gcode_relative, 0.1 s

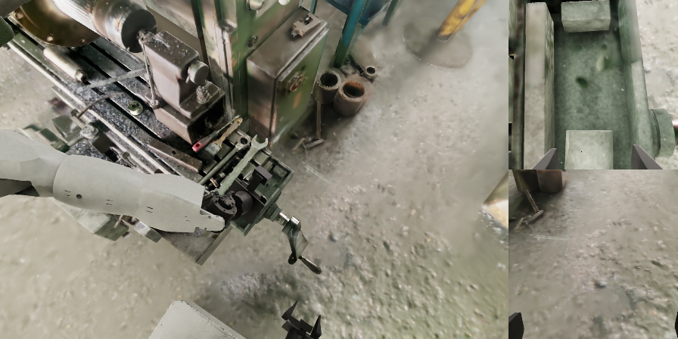R 440 -264 -368, 93 -3 -37, -3 -100 2, 89. L 612 57 13, 60 -12 -79, -20 -98 0, 41. Base. Camera 383 -69 820, 33 20 -92, 52 -86 0

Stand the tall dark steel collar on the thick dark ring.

T2 G91 G1 X-3.1 Y1.1 Z-9.4 A0.1 B0.6 C0.1 S42.8
